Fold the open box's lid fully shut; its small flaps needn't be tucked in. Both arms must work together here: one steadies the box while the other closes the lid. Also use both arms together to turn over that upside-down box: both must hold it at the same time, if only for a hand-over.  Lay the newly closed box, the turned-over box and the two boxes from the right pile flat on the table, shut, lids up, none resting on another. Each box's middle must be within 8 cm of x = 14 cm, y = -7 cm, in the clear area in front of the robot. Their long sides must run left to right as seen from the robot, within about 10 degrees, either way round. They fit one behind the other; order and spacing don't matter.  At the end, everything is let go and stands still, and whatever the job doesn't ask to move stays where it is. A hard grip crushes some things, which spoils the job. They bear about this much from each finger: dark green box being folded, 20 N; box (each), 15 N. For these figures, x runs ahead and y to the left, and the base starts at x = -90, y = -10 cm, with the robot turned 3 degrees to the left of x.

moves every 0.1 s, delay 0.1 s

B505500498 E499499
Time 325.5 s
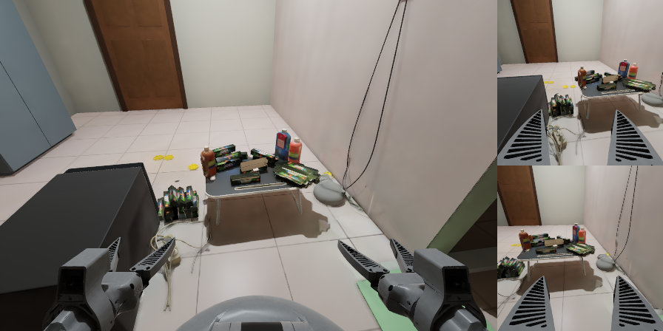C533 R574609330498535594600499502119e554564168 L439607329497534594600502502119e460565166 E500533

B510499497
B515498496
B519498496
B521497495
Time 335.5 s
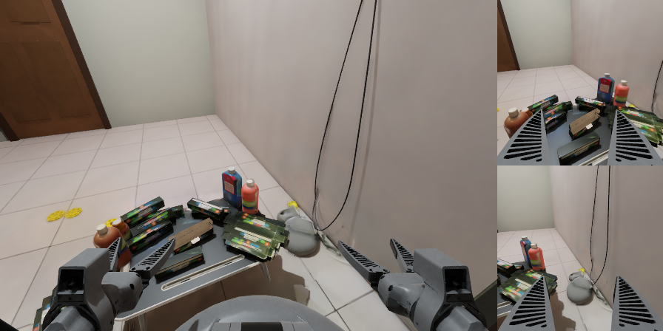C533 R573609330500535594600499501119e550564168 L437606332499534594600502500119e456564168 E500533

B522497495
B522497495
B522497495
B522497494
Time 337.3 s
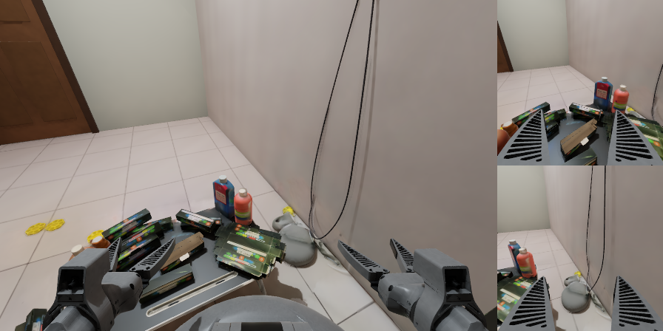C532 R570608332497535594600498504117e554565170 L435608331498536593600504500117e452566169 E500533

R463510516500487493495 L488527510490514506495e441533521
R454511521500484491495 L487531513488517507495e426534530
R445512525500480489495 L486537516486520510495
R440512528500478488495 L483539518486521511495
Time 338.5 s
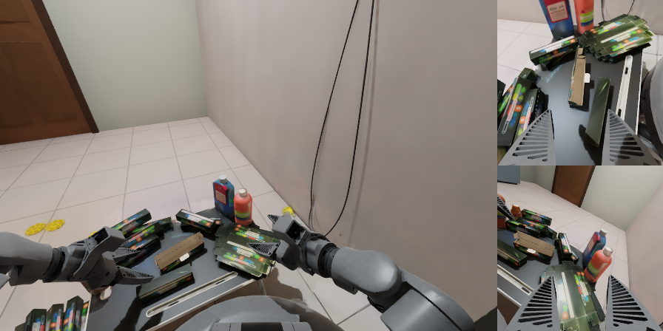C532 R501627357445552565553461575092e588602232 L415654342530585544567514427092e386568221 E500533

R450504542504480486495 L495528511499503503495
R449504542504480487495 L497524511500500502495
R448501542504480488495 L499513507500500501495
R445501541503479488495 L497502505501500500495
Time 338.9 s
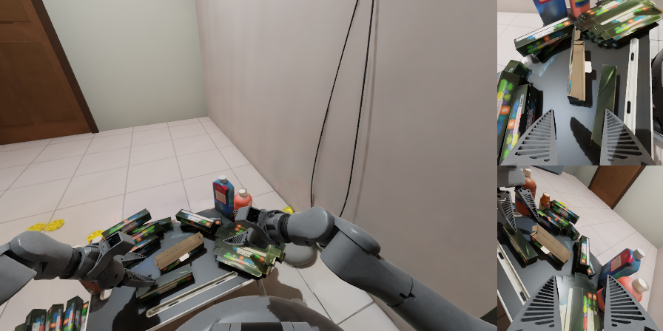C532 R478634367437562548521454586084e584600266 L415664344530586541565513425084e385568228 E500533

R447500539503480488495 L497499503501500500495
R448498538503482489495 L497500502500500501495
R452498533503484491495 L498501501500500501495
R456498529503484492495 L498501501500500501495
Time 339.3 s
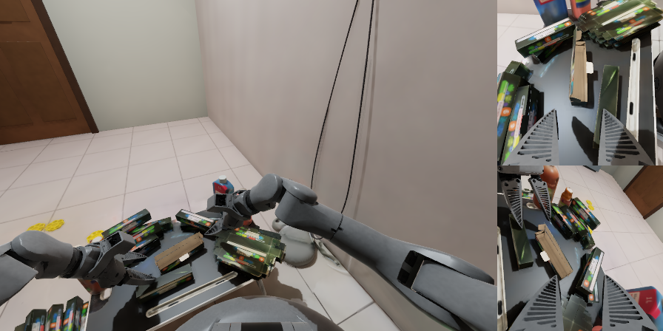C532 R457638378437571531490453587076e570591291 L414663345530586542564514425076e385568228 E500533

R462499524502486493495 L499501500500500500495
R464498521501488493495 L499501500500500500495
R478497511501493496495 L500500500500500500495
R490493505501497499495 L500500500500500500495
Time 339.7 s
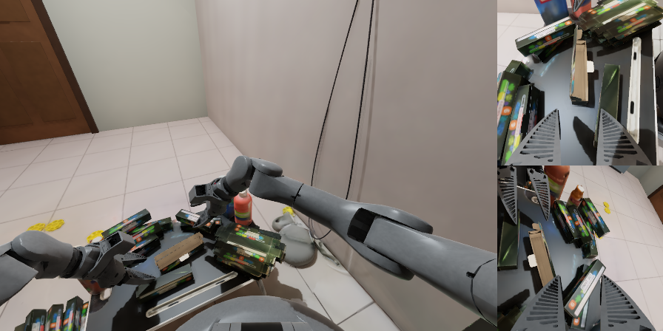C532 R444639385439576523472453584068e556581302 L414663345530586542564514425067e385568228 E500533

R499498501500500500495 L500500500500500500495
R500499500500500500495 L500500500500500500495
R500499500500500500495 L500500500500500500495
R501500501500500500495 L500500500500500500495
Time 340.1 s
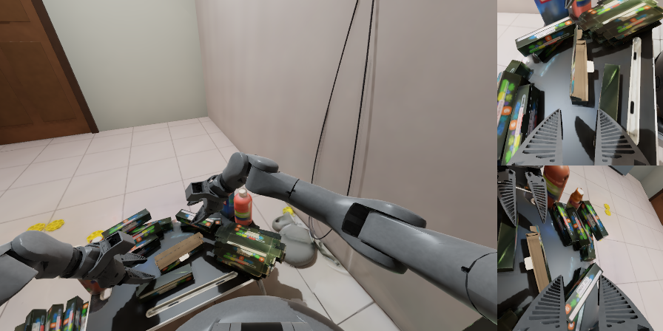C532 R444639386439576523472453583060e554580303 L414663345530586542564514425059e385568229 E500533

R500500500500500500495 L500500500500500500495
R500500501500500500495
R500500501500500500495
R500500501500500500495
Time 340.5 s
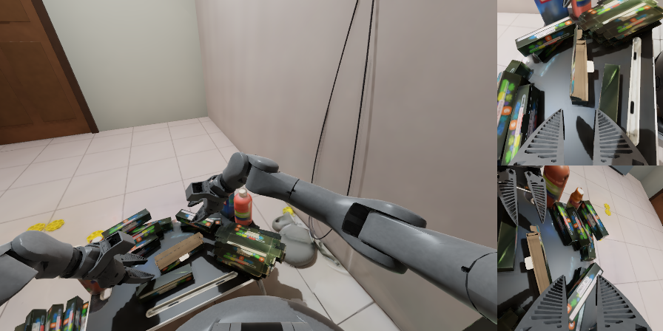C532 R444639386439576523472453584052e554580303 L414663345530586542564514425054e385568228 E500533

R499500500500500500495
R499500500500500500495
R500500500500500500495
R500500500500500500495
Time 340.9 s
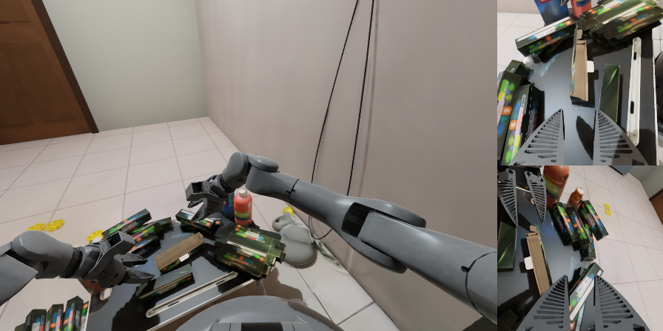C532 R444639386439576523472453584044e554580303 L414663345530586542564514425054e385568228 E500533

R500500500500500500495
R500500500500500500495
R500500500500500500495
R500500500500500500495
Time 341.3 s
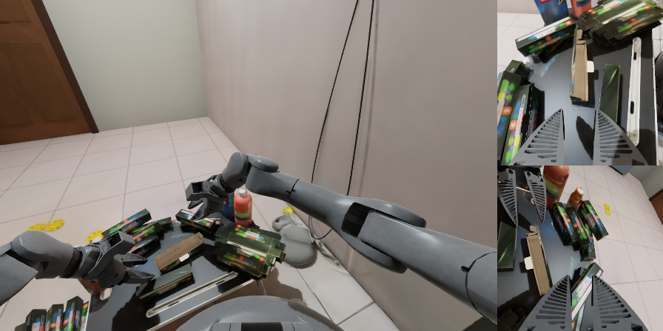C532 R444639386439576523472453584035e554580303 L414663345530586542564514425054e385568228 E500533

R500500500500500500495
R500500500500500500495
R500500500500500500495
R500500500500500500495
